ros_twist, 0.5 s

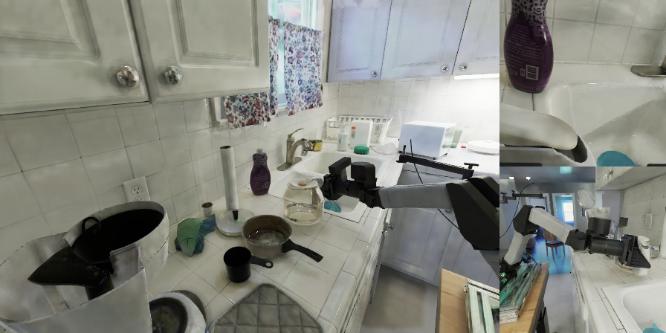R 656 -57 77, 98 13 -17, 16 -97 16, 17. Camera 75 515 495, 85 -38 -35, -43 -90 -6

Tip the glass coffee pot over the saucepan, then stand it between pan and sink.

twist: {linear: {x: 0.005, y: -0.001, z: 0.064}, angular: {x: 0.00, y: 0.01, z: 0.00}}
gripper: {position: 0.000}
